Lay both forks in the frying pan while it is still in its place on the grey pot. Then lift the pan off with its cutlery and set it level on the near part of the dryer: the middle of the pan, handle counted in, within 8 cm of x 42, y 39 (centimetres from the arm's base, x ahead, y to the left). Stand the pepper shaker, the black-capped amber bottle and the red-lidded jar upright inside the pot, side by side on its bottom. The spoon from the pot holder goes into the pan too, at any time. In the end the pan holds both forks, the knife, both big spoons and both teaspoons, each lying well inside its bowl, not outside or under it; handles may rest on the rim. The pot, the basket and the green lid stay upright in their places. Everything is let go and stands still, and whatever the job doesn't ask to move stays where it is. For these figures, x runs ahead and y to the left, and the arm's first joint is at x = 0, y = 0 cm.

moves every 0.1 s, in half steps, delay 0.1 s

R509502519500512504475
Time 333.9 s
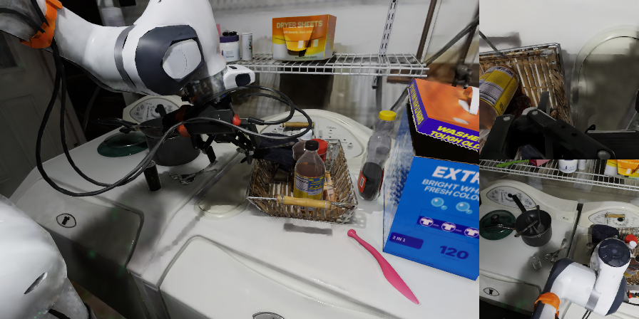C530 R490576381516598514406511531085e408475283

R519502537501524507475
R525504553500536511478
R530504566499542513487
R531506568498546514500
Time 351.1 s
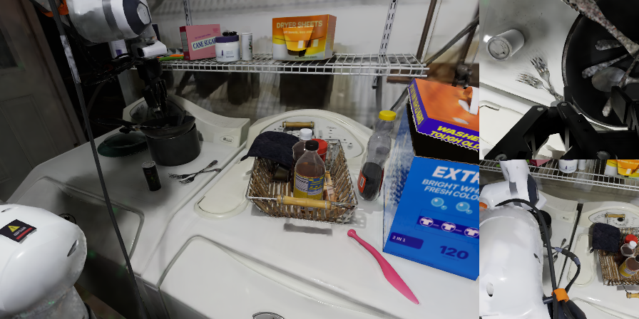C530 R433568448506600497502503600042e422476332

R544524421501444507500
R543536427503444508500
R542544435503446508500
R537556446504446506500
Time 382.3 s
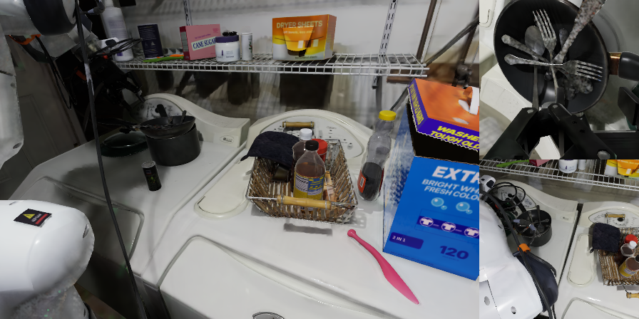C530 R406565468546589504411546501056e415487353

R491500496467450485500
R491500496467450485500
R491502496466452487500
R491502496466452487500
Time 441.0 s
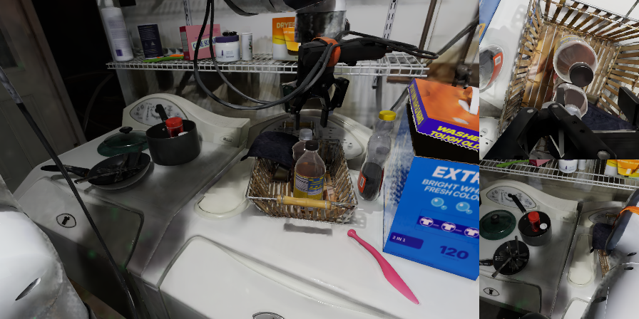C530 R534558387500600499401500487056e437474319

R495504498
R496504498
hold
hold
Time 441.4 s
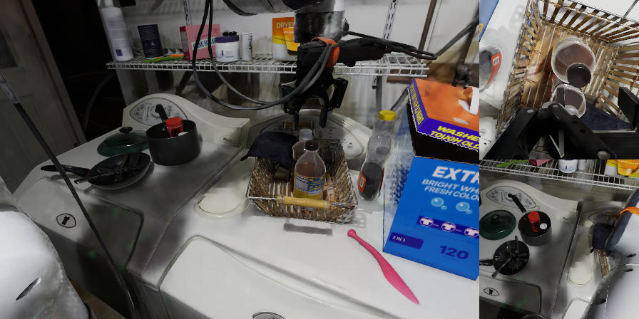C530 R534558387500600499401500487056e436474318

hold
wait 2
R508518497
R512536492
R516552489
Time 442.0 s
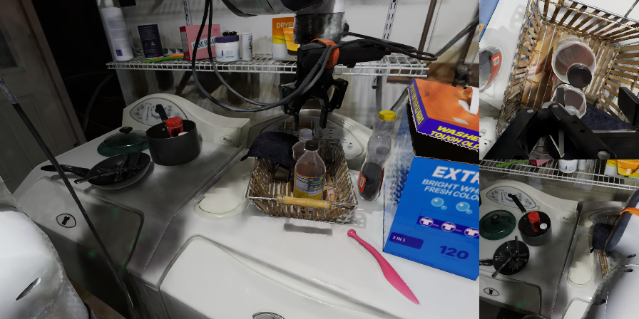C530 R534559386500600500401500487056e436474318

R516560489
R515554496
R513546499
R512536503
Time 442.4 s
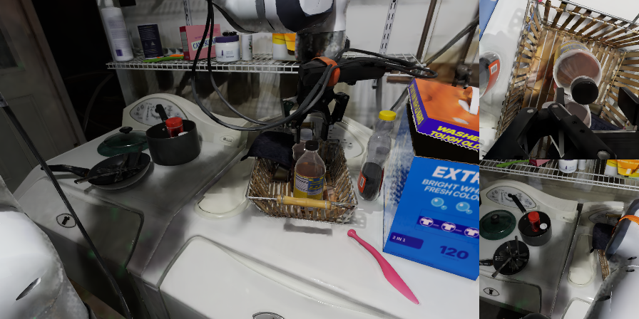C530 R535566385501600500401500487056e437474318

R510532502
R510522502
R510516502
R510510502
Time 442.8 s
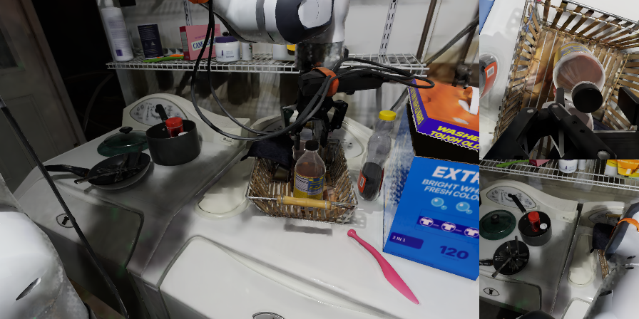C530 R535570385501600500401500487056e438474319

R512508503
R512508503499498502460
R510506502499500502460
R510504502500500500460
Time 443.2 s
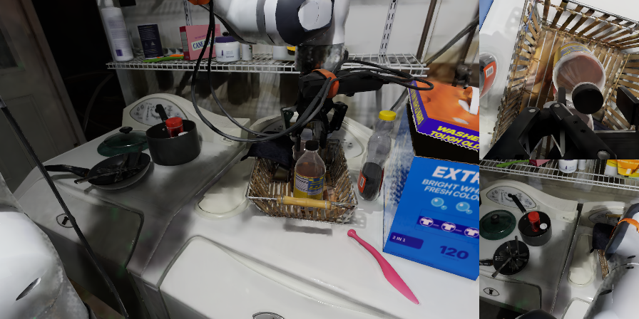C530 R535571385500600500401500487049e438474319

R510500502500500500460
R505500502499500502465
R504500502497500501466
R501500503497500501466
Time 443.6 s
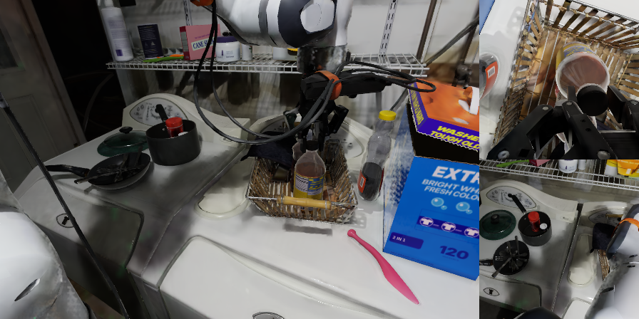C530 R536571385500600500401500487034e438475320

R499500502497500501467
hold
hold
hold
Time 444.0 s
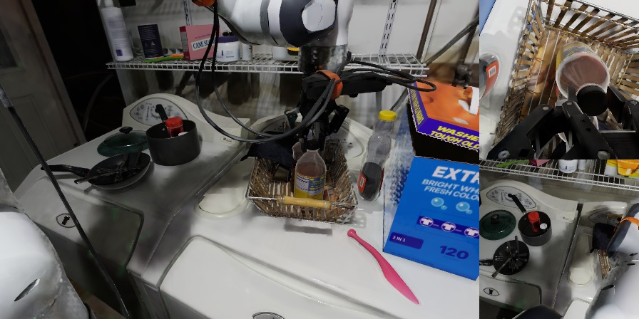C530 R536571385500600500401500487034e439475321

hold
R499484497
R497470497
R498442495
R497414492
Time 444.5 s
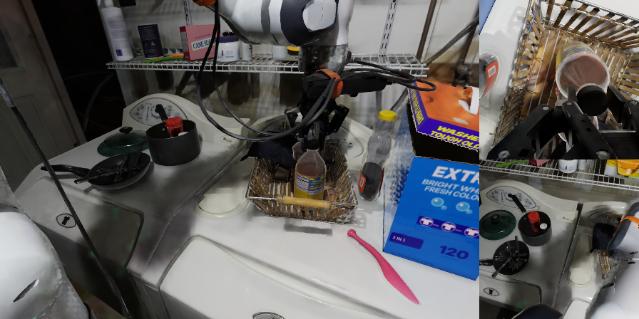C530 R536571385499600499401499487034e439475321

R500402491
R499402488
R495424487
R493446486
